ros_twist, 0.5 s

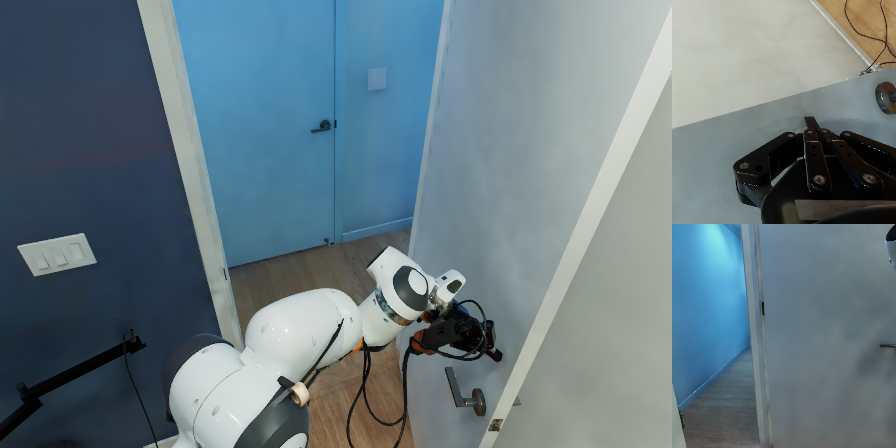R 497 -254 1153, 14 -83 -54, 3 55 -83, 1. Camera -164 -256 1923, 68 43 -59, 54 -84 0

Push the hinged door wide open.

twist: {linear: {x: 0.084, y: -0.114, z: -0.001}, angular: {x: -0.03, y: 0.03, z: -0.12}}
gripper: {position: 0.000}
